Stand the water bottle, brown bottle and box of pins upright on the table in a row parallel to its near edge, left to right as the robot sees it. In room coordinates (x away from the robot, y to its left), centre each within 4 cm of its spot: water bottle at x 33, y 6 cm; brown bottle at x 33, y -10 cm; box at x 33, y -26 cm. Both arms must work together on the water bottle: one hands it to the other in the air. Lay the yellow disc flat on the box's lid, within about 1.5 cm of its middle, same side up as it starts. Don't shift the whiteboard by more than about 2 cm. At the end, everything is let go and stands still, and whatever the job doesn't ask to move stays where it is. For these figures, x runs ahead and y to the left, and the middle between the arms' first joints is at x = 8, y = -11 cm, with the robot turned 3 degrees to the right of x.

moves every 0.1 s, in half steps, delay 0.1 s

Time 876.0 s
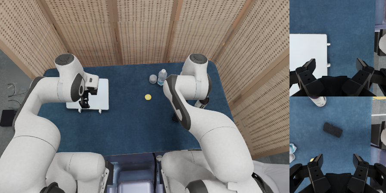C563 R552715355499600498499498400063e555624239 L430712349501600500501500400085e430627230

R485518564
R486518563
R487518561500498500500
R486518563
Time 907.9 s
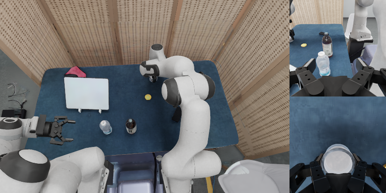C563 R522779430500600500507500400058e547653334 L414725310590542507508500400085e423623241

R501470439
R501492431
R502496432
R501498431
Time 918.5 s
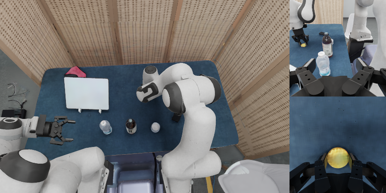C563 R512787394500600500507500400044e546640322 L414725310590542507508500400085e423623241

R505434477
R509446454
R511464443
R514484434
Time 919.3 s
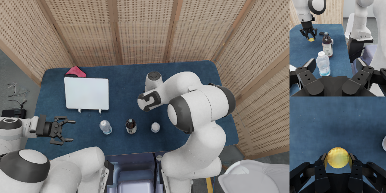C563 R516774372500600499507499400044e548627302 L414725310590542507508500400085e423623241

R512492436
R512492436
R514490437
R514490434
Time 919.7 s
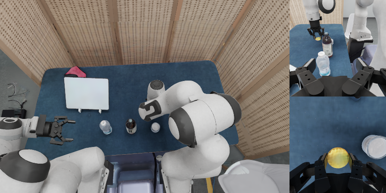C563 R520773356500600499507499400044e547622289 L414725310590542507508500400085e423623241

R511492434
R510494436
R510494444
R505494464
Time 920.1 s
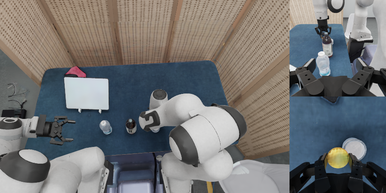C563 R523772342500600499507499400044e546620278 L414725310590542507508500400085e423623241

R503502473
R505508477
R506510476
R503506481
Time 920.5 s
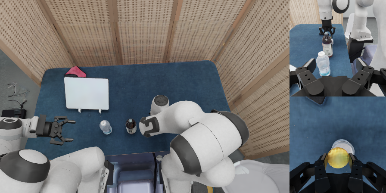C563 R524774336500600499507499400044e546620274 L414725310590542507508500400085e423623241

R500502492
R499506499
R499510504
R499514501
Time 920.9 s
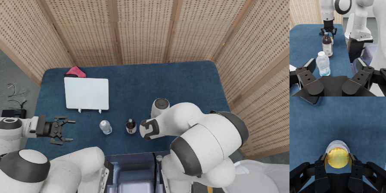C563 R524775334500600500507500400044e546620274 L414725310590542507508500400085e423623241

R500512503
R499508504
R499506504
R499506504
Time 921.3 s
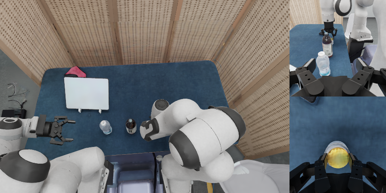C563 R524777334500600500507500400044e546620278 L414725310590542507508500400085e423623241

R497504506
R497502506
R497500506
R499500504
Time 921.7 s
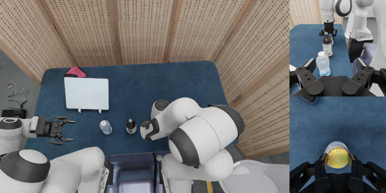C563 R524778334500600500507500400044e546620279 L414725310590542507508500400085e423623241

R499500504
hold
hold
hold
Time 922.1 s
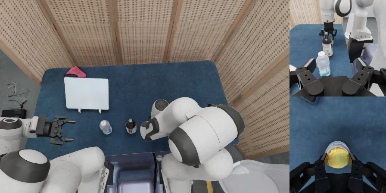C563 R524778334500600500507500400044e545620280 L414725310590542507508500400085e423623241

R499500501500500500530
R499500501500500500530
R500498500500500500530
R501498499500500500522
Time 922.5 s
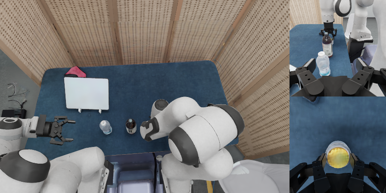C563 R524778335500600500507500400056e546620279 L414725310590542507508500400085e423623241

R501482501500500500514
R500468503500500500506
R497442506
R497430506
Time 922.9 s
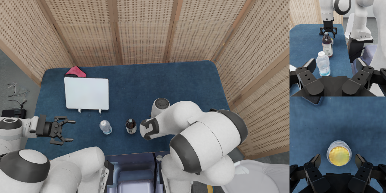C563 R524772336500600500507500400074e547620270 L414725310590542507508500400085e423623241

R499426507
R499434507
R499454504
R497466503
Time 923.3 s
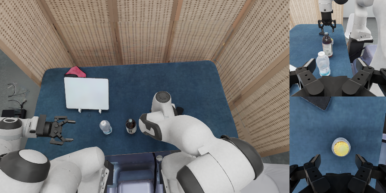C563 R524760337500600500507500400074e550620254 L414725310590542507508500400085e423623241

R500484500
R499494499
hold
hold
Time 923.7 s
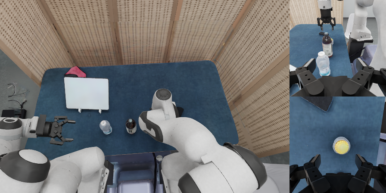C563 R524756338500600500507500400074e551621250 L414725310590542507508500400085e423623241

hold
hold
hold
hold
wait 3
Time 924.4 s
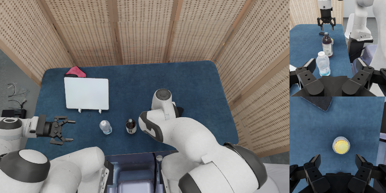C563 R524756338500600500507500400074e551621250 L414725310590542507508500400085e423623241

hold
hold
hold
hold
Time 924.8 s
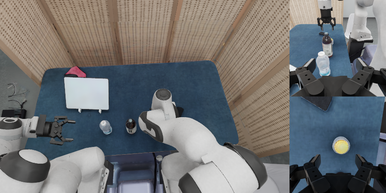C563 R524756338500600500507500400074e551621250 L414725310590542507508500400085e423623241

done
